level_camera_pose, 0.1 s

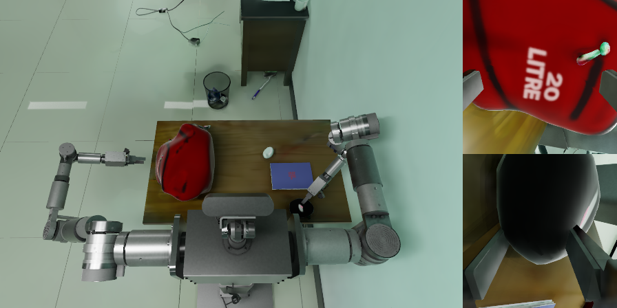R 353 1309 455, -51 72 -47, -52 -69 -50, 38. L -427 1187 609, 92 36 13, 38 -88 -27, 80. Camera 1344, 0 88 48, 100 0 0
R588827364449572453448431450038 L393797402592536513538412473080

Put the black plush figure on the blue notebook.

R588826364449572453448431450022
